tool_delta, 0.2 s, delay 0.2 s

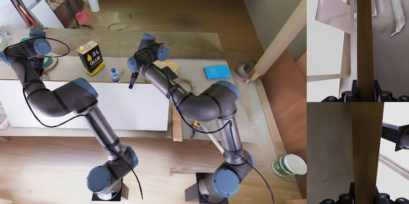R -132 776 650, -36 80 -49, -2 -53 -85, 24. L -742 769 669, -35 80 -49, 2 53 85, 24. Camera 1057, 1 83 56, 100 -1 0

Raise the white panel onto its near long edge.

R497510490511500496476 L503490491489500496476
